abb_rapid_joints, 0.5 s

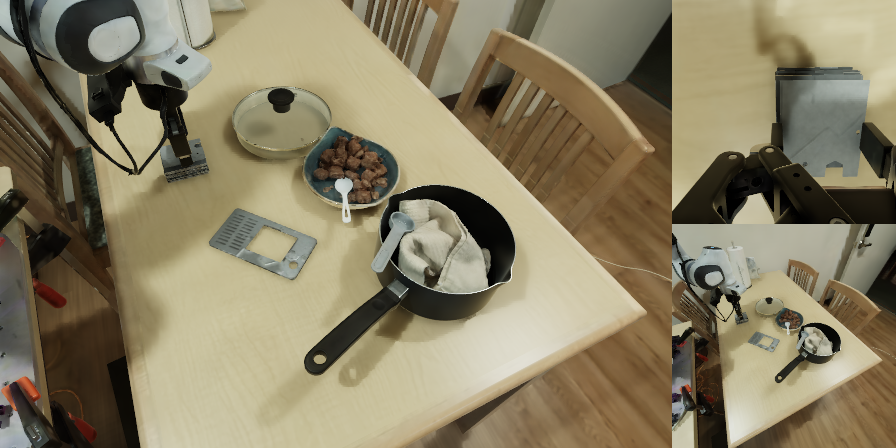R joints 34 25 1 -145 0 170 37, 365 253 44, 0 1 -100, 2 100 1, 59. Camera 372 -392 586, 27 55 -79, 92 -40 4
MoveAbsJ [33.6,24.5,0.8,-145.3,-0.2,170.4,36.8], vmax, fine, tool0;
g_MoveTo 59.1;

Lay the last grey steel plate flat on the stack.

MoveAbsJ [33.7,25.3,0.7,-145.3,-0.3,170.9,36.8], vmax, fine, tool0;
g_MoveTo 46.5;
